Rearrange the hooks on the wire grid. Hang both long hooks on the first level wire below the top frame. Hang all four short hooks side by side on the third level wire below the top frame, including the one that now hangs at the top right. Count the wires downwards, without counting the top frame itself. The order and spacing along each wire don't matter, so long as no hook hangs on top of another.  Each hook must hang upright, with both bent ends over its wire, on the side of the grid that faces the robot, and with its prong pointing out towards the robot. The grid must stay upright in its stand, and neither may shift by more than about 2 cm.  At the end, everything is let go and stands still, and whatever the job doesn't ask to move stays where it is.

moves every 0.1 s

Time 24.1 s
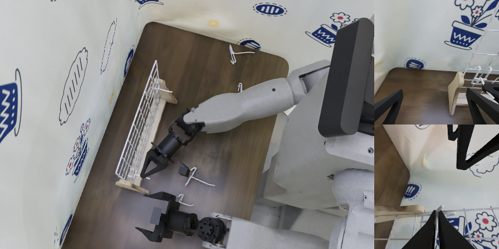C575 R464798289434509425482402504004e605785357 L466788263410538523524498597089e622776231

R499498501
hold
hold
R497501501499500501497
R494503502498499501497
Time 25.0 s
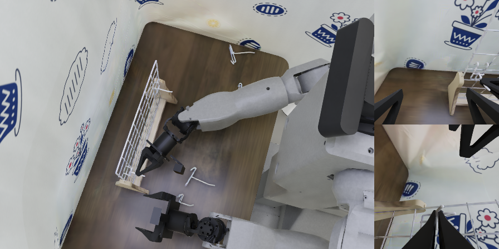C575 R460799291434507425483402506004e601784358 L466788263410538523524498597089e622776231

R498506498
R501511498
R501513498501499501497
R500513498
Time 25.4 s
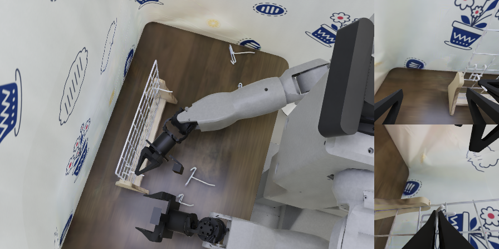C575 R460802291434506425484402506004e600784358 L466788263410538523524498597089e622776231

R500508498
R500503498
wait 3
R500499498
R500499499500500501517
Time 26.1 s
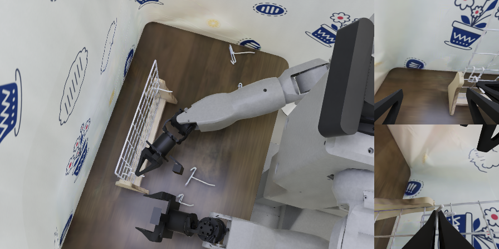C575 R460804291434507425484401505005e600784358 L466788263410538523524498597089e622776231

R500499499500500501517
R500500499500500500514
hold
hold
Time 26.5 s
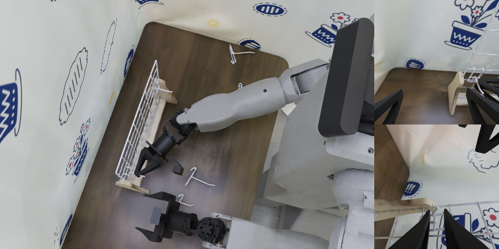C575 R460803291434506425485401506020e600784358 L466788263410538523524498597089e622775230

hold
hold
R512500507 L504502496497503504460
R524500513 L508505494494507508460
R534500524492502496500 L513512489490511511460
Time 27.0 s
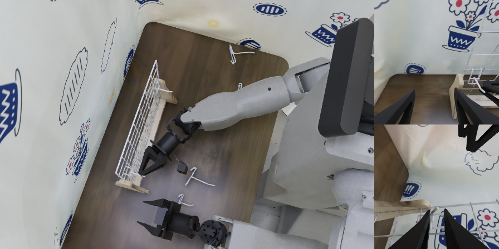C575 R464801292434504425485402509020e605784359 L467787263409530527530504595047e623774224

R537502533483504492500 L517517486487514513476
R531501542478507490500 L518518485485515516492
R527500544476508489500 L519519485483516516500
R522497547475510488500e536494511 L519521488483517515500
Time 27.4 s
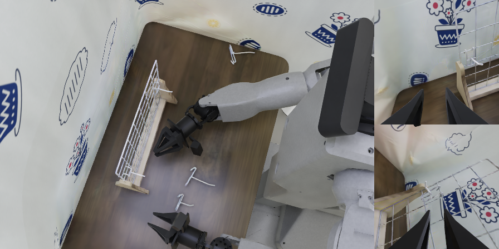C575 R475800310426489434474413543020e621783361 L474793258411516542545532583031e626767206

R521495547476510488500e535493513 L518520489482517515500
R519496551479512487500 L518521490482516515500
R518495553479514486500 L517520492482516514500
R521496547479515486500 L517521494481516513500
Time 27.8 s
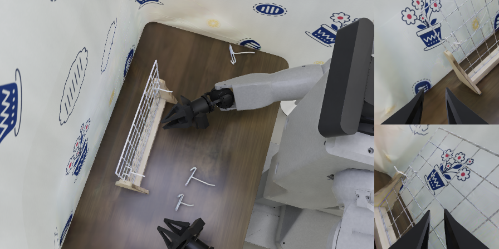C575 R480796332413485454472438573020e634780362 L481801255420510559552562559031e623761192

R521496545479515486500 L515521495480516513500
R521496544480516485500 L515521498479515512500
R519494546482517484500 L515522500478514511500
R518492542482518484500 L514521502478514511500
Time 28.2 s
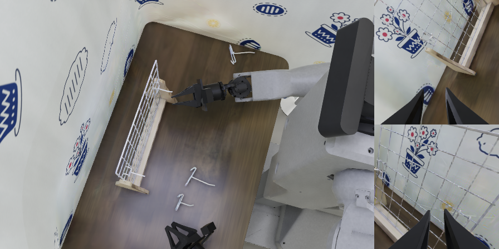C575 R487794351402496480482467593020e647777358 L487809255431518571547584525031e619758183

R518492540483518484500 L513521503478514510500
R518493539483518484500 L511521503477512510500
R517492538484519484500 L510520504476511510500
R515493535486518486500 L509519506476511509500
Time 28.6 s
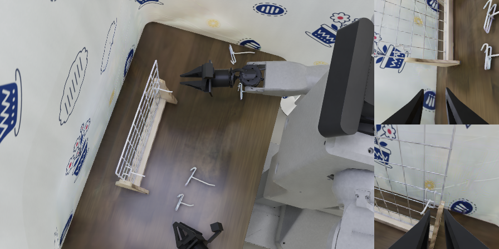C575 R494792368402518505503491600020e654774349 L492818256441534573536592487031e615755178

R514492529488515487500 L508518507476510508500
R511494524491512489500 L505517508475509508500
R509493521493511492500 L504516509475509509500
R507496514494508494500 L503514511475508509500
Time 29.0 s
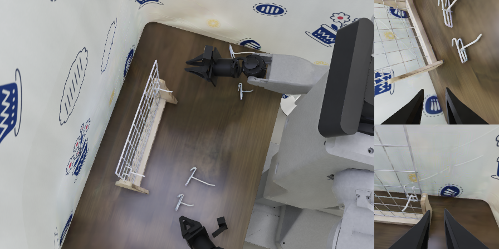C575 R498790377407534518519502598020e654774341 L496827259446554565522583449031e611754174

R505496510496506495500 L502515510474507508500
R502497506498503497500 L501514512474507508500
R500497503 L499514513475507508500
R500499502 L497514514475506508500
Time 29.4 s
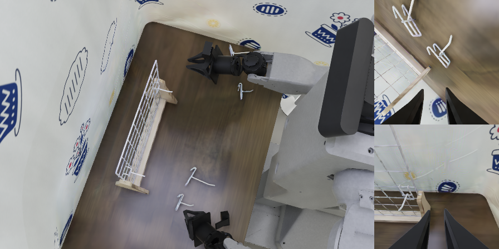C575 R499790378410538520523504597020e653775338 L498836263445570546507558419031e605756174

L496514514475505509500
L495512515478504508500
L495512515481503507500
L496513513484502505500
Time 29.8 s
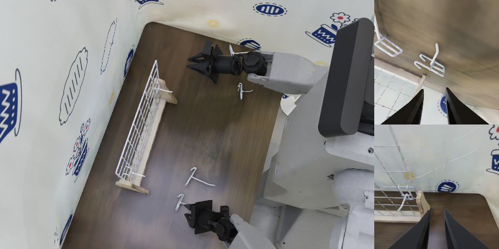C575 R499790379410538520523504597020e653775338 L498841268440576525497529404031e600762179

L496513511486502504500
L496513508490502503500
L496512506494501502500e484506504
L498507502e487502499
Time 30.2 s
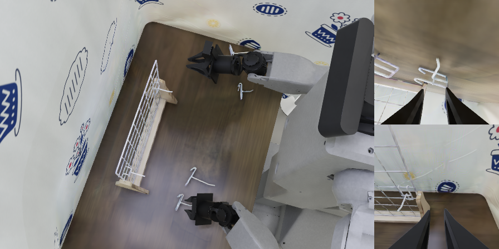C575 R499790379410538520523504597020e653775338 L498847272438577517494517402031e597766184

L496500500
L494498496
hold
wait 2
L500503501
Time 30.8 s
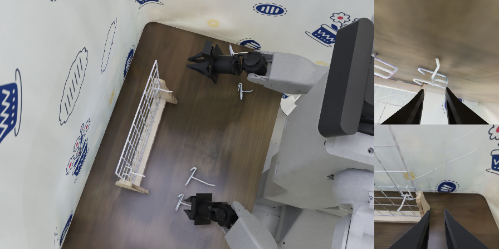C575 R499790379410538520523504597020e653775338 L497847271438577516494517402031e595766183

L500505502
L500506502
L500506504e487499496
L500507505e485499495
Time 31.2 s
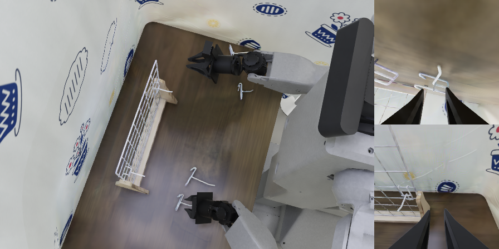C575 R499790379410538520523504597020e653775338 L499850273438577517494517402031e593766183

L496505501500501501500
L493504496
L498506499
L500506500e491499497
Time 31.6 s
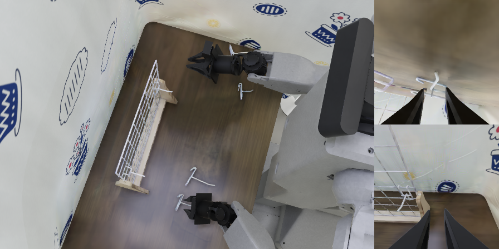C575 R499790379410538520523504597020e653775338 L497852272437576516494516402031e591766183

L499506500e488499496
L497506500
L495506497
L498507499
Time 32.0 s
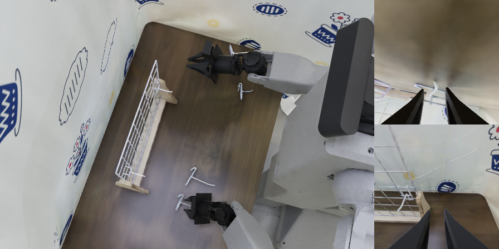C575 R499790379410538520523504597020e653775338 L497854272437576516494516402031e588766182

L500507500
L500507501e491500499
L500509501e490500499
L500500500500500500500
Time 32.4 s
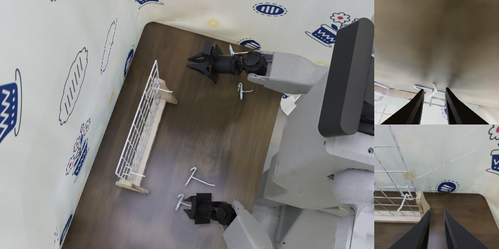C575 R499790379410538520523504597020e653775338 L497855272435575516494516401031e586766182

L500500500
L501501500
hold
L501501500500500500470
L501500500500500500470
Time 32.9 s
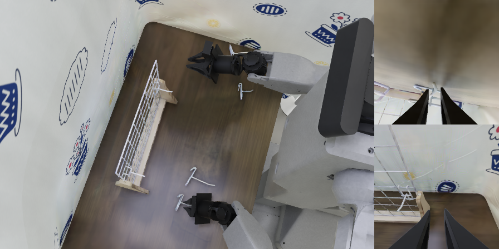C575 R499790379410538520523504597020e653775338 L497855272435575516494516401010e586766182

L501500500500500500484
hold
hold
hold
L500492500
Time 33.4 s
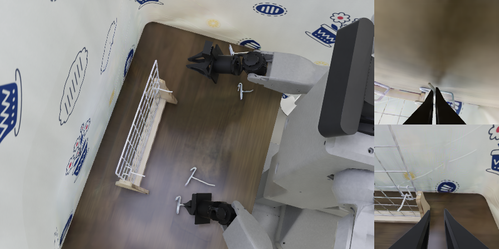C575 R499790379410538520523504597020e653775338 L497854272435575516495516401003e586766181

L500485500
L495475513506500497498
L492470522512500495498
L487466538520500493498
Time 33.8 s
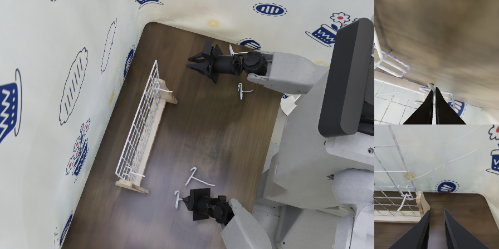C575 R499790379410538520523504597020e653775338 L496845278440576525496528404003e585766181

L485466547525500491498
L483468551526500490498
L486468553527500490498
L489469553527501490498
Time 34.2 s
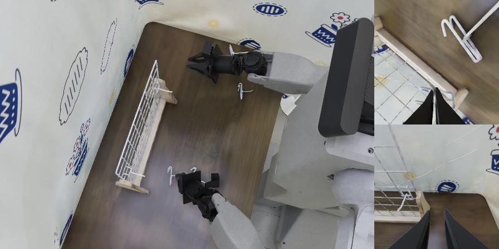C575 R499790379410538520523504597020e653775338 L490833298451570553503562422003e582769187

L490470551527502491498
L491471550527503491498e489512522
L492472548527504491498e488512524
L492471546527505492498
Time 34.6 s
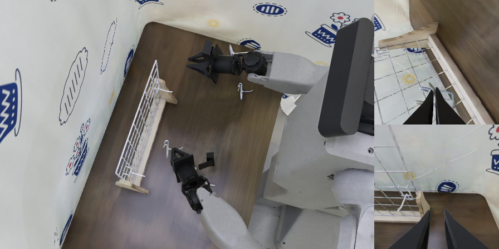C575 R499790379410538520523504597020e653775338 L488821319463549579510587452003e579774195

L495471547527505492498
L496470546527506493498
L497469544527506494498
L497472538524506495498
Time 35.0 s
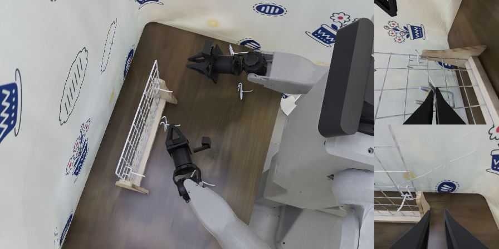C575 R499790379410538520523504597020e653775338 L487809336474517595517598487003e575779207

L499476535521506495498
L498480529518506496498
L496482524515505497498
L493487518510503498498
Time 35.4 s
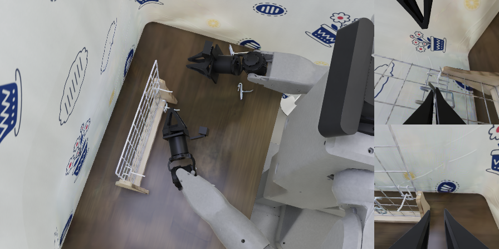C575 R499790379410538520523504597020e653775338 L486801346481495598522597509003e571782217

L491491514507502499498
L495495508504501500498
L498498503e493499499
Le495499496
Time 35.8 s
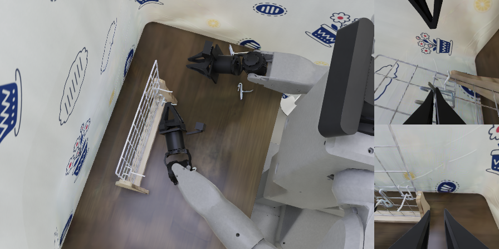C575 R499790379410538520523504597020e653775338 L485799350483490598523596514003e569782220

hold
L498500499
hold
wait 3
L491496501501498501498
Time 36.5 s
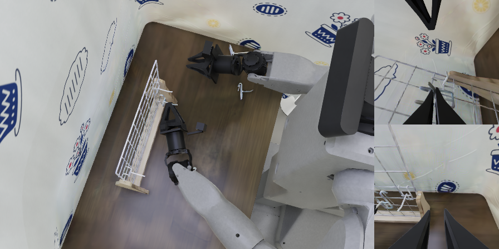C575 R499790379410538520523504597020e653775338 L484800350483490598523596514003e568782220

L481492502501496503498
L480493503500497503498
L485495504
L492500504
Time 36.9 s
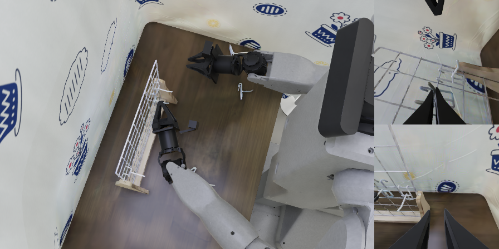C575 R499790379410538520523504597020e653775338 L478798350479489597519597515003e565782222

L495503503
L499507502
L501510502
L501513501e493499499
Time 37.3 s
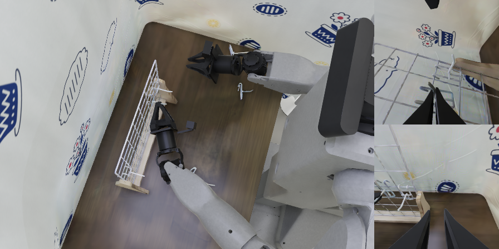C575 R499790379410538520523504597020e653775338 L476800350479489597519597515003e564782223

L501514502501500501498e492499499
L500508501
L498504498
hold
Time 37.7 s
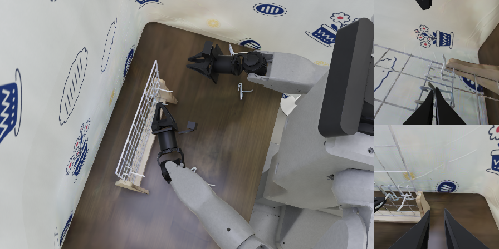C575 R499790379410538520523504597020e653775338 L477803351479488597519597516003e562782223

hold
hold
L500500500500501500518
L500500500500501500518
L500500500499500501514
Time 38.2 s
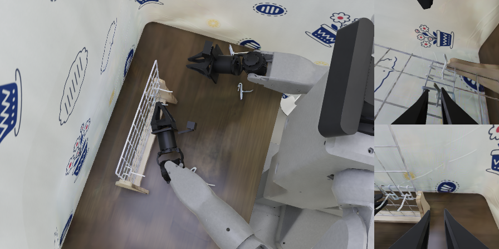C575 R499790379410538520523504597020e653775338 L476803351479488597518597516019e562782223

hold
hold
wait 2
L507502489
L514503477
